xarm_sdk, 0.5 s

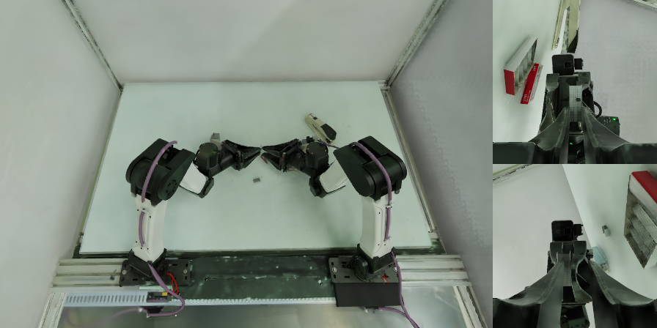R 385 -37 64, 67 70 -25, -33 -2 -94, 25. L 379 3 78, 62 -76 -19, 30 1 95, 11. Camera -104 35 867, 48 0 -88, -1 -100 -1
right.set_servo_cartesian([385.3, -36.8, 64.3, -104.6, 12.4, -46.7])
right.set_gripper_position(246)
left.set_servo_cartesian([379.1, 3.2, 77.7, 101.3, 13.6, 42.2])
left.set_gripper_position(114)

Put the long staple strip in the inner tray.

right.set_servo_cartesian([395.0, -32.2, 73.9, -103.2, 12.2, -46.5])
right.set_gripper_position(71)
left.set_servo_cartesian([378.3, 2.3, 78.0, 101.4, 13.8, 41.2])
left.set_gripper_position(66)
